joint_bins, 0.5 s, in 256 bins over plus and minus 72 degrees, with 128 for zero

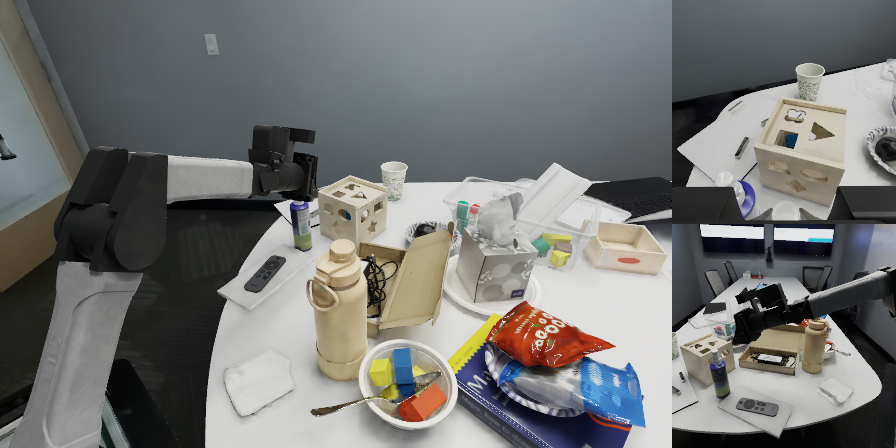R joints 23 129 106 1 3 2, 596 245 200, 87 32 -37, 34 -94 -1, 20. Camera 123 -333 569, 59 62 -52, 70 -71 -4

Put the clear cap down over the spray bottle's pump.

131 133 136 127 128 128 51
